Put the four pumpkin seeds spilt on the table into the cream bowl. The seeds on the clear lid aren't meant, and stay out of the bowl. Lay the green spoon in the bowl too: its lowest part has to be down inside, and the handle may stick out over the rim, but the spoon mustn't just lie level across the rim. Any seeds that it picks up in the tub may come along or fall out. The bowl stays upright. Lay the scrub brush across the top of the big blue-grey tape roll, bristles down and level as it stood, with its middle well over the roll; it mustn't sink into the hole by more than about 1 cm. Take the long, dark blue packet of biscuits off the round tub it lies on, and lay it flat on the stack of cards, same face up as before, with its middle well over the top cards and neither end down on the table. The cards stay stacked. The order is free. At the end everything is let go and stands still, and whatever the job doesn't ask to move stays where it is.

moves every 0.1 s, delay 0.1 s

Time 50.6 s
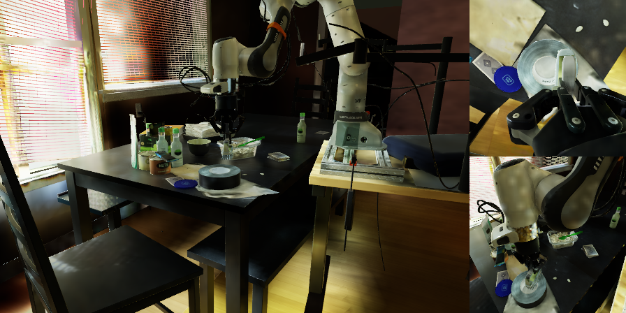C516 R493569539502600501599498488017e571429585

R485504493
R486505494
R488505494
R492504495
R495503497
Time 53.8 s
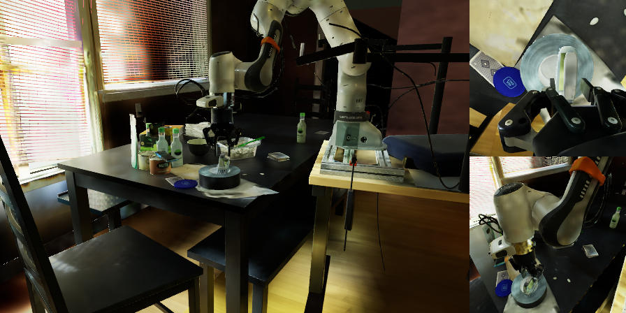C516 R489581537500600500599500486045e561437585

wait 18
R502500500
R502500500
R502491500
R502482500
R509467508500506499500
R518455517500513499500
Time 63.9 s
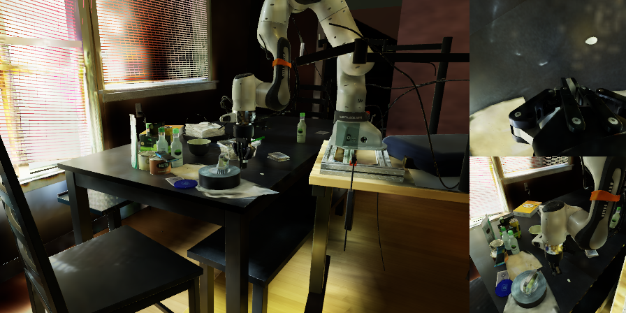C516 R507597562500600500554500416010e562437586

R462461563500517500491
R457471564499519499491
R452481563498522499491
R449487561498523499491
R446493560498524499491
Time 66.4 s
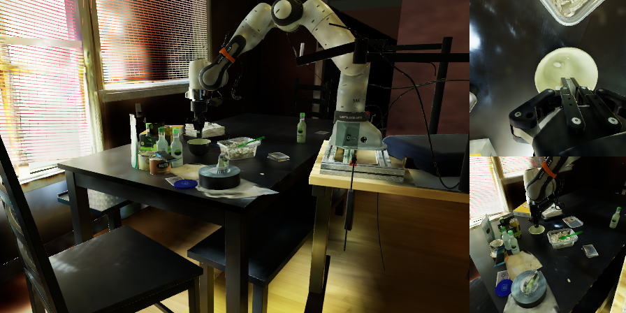C516 R458585634500600499480499402010e554453611

hold
R501498501
R502498501
R502498500
R502498500
R502498499
R502498499
R502498499
R502498499
R503506499
R503513499
R504522499
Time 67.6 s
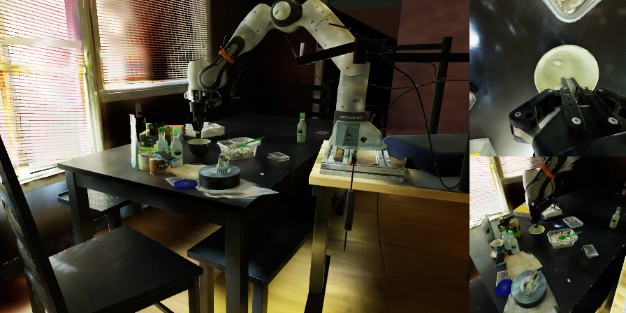C516 R457586635500600500480500402010e553454610

R503531499
R501535500
R497536501
R495530501
R493524502
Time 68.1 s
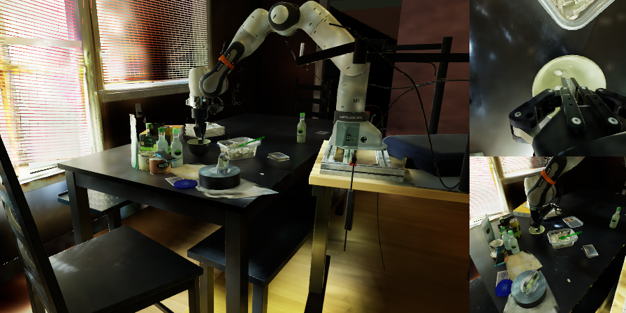C516 R460594634503600499480499402010e551457611

R491517503501499503515
R490512503501499503515
R490509503501499503515
R490508503501499502506
R491507503
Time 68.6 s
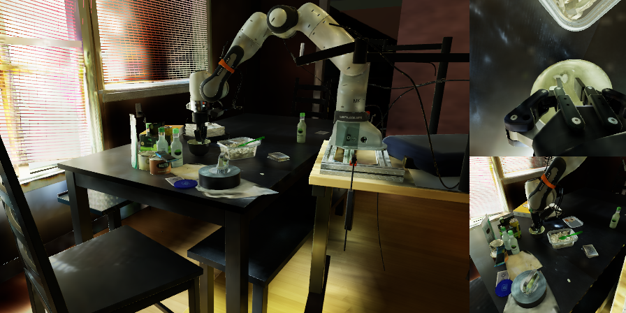C516 R460597634503600499480499402025e550460611

R491507503
R493507503
R495506503
R497504502
R499501502
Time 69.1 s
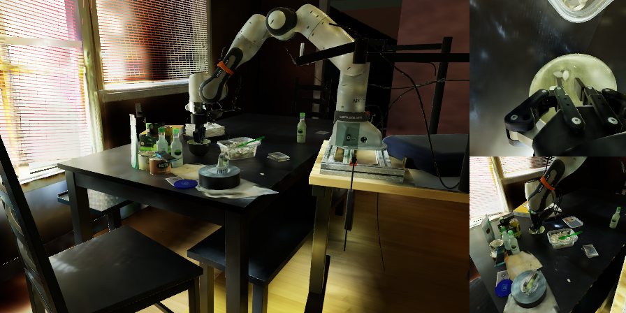C516 R458599634501600499480499402024e549462611

hold
R501498501
R501498500
R502498500
R502498500
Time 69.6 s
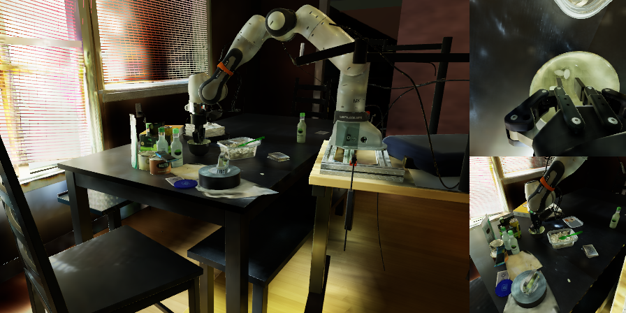C516 R458600634501600499480499402024e548462611

R502498500
R502498500
R502498499
R502498499
R502490499
R502481499
R502462498500502500500
R505446496500504500500
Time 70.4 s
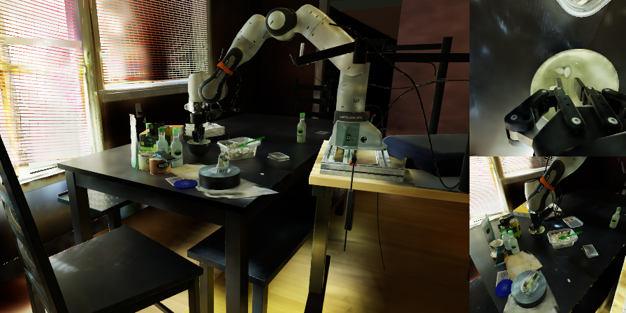C516 R457598635500600500481500402024e549461611

R516440476500508499540
R526439455499513498540
R535449431498518497540
R540459416497522497532
R538469409497525498523
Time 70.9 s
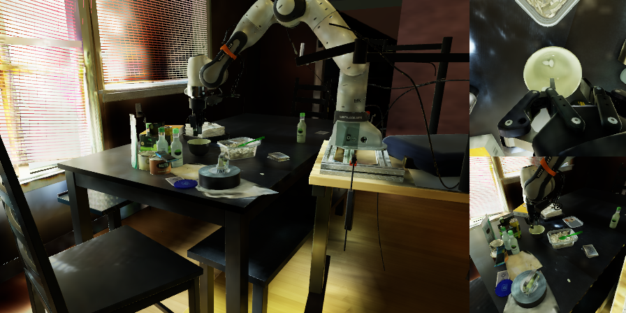C516 R457579625498600502470501404050e555448604

R534475409498527498514
R517480413498529499500
R501484416498530499500
R479489424498530499500
R464494432498529499500
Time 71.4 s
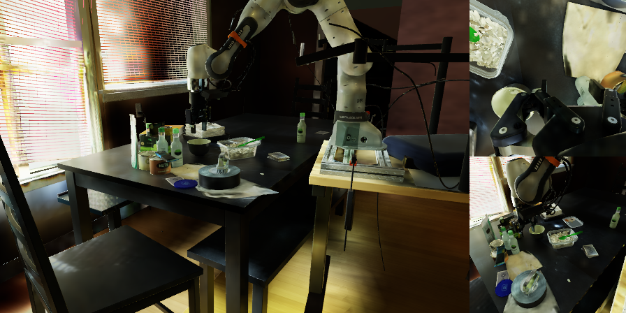C516 R461571591499600502443501418069e560439590

R445499442498527498500
R432507449498526498500
R430516458498522497500
R432524465498518497500
R448526475497513497500
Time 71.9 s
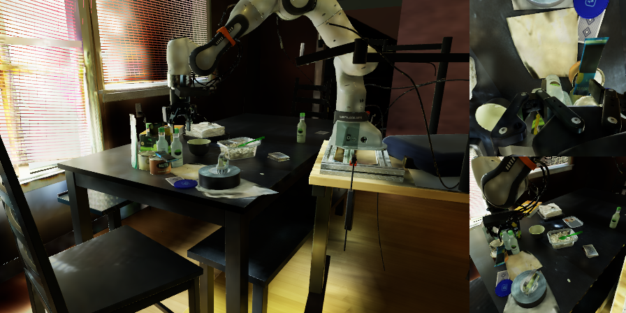C516 R444567570498600502421500438069e552447580

R462525483497509498500
R477520490497507498500
R487514493497505498500
R493508494497504497500
R497504494497504497500
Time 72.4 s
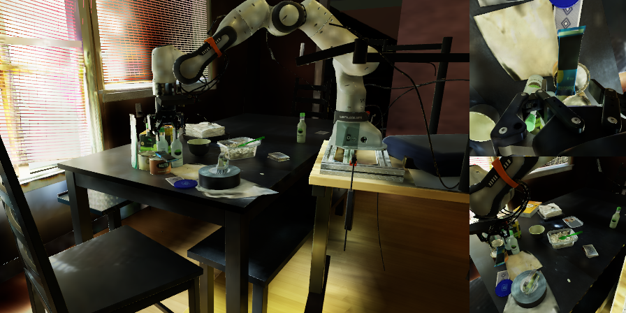C516 R432574566498600502417500444069e544461577

R499503494497503497500
R500503494497503498500
R501504494497503498500
R500505495498502498500
R500504497
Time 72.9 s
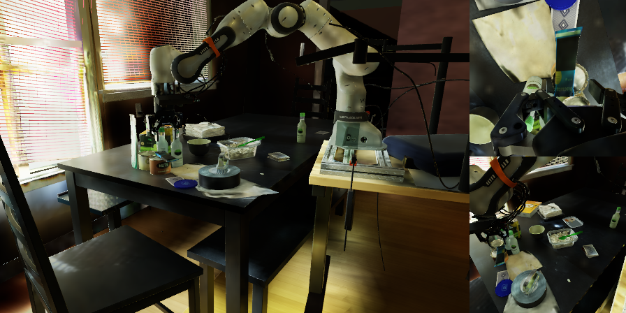C516 R432574565499600501416500445069e543462577

R499502499
hold
hold
hold
hold
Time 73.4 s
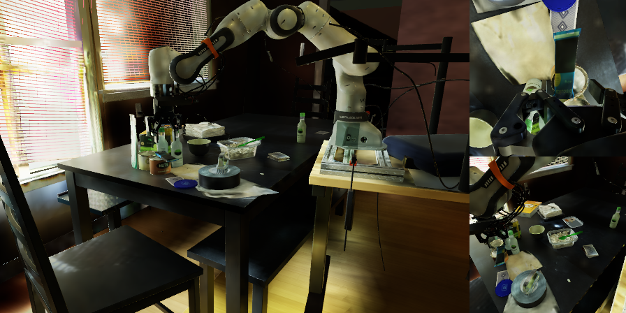C516 R432575565500600500416500446069e542464576

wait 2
R501508500
R500516500
R500526500
R498534499
R495535499
R492534499
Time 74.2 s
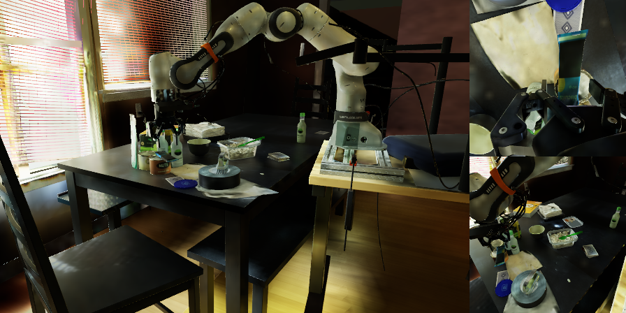C516 R433581565503600500416502446069e541466576

R491526499
R491519499500500503500
R491511499500500503500
R492506499500500503500
R493503499500500503500
